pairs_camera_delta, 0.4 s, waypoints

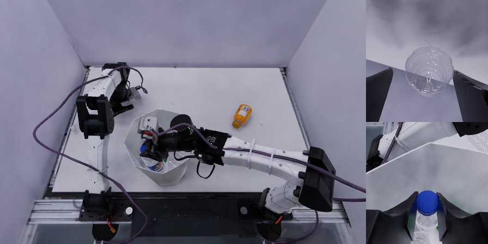R -129 90 661, -94 11 31, 6 -87 50, 29. L -359 -66 986, -35 51 79, 53 80 -29, 93. Camera 854, 0 -51 -86

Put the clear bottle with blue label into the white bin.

R: position x=-2 y=-1 z=+1 rotation rx=+0.5 ry=-0.9 rz=+0.6 grip=-8 | L: position x=-2 y=+13 z=+8 rotation rx=-2.3 ry=-0.9 rz=+0.5 grip=+1
